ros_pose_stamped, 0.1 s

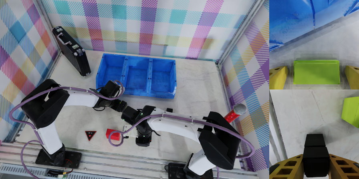R 121 -79 58, 0 -2 -100, 100 -1 0, 31. L 334 88 13, 47 -22 -86, -42 -91 1, 87. Camera -128 -44 833, 57 4 -82, 10 -99 2
right_pose: {position: {x: 0.1214, y: -0.0789, z: 0.0580}, orientation: {x: 0.710, y: 0.704, z: -0.008, w: 0.007}}
right_gripper: {position: 0.0309}
left_pose: {position: {x: 0.3341, y: 0.0883, z: 0.0134}, orientation: {x: 0.940, y: -0.208, z: 0.262, w: 0.061}}
left_gripper: {position: 0.0868}

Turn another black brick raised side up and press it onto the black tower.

right_pose: {position: {x: 0.1203, y: -0.0813, z: 0.0481}, orientation: {x: 0.711, y: 0.702, z: -0.025, w: 0.011}}
right_gripper: {position: 0.0237}
left_pose: {position: {x: 0.3342, y: 0.0883, z: 0.0133}, orientation: {x: 0.940, y: -0.208, z: 0.262, w: 0.061}}
left_gripper: {position: 0.0870}
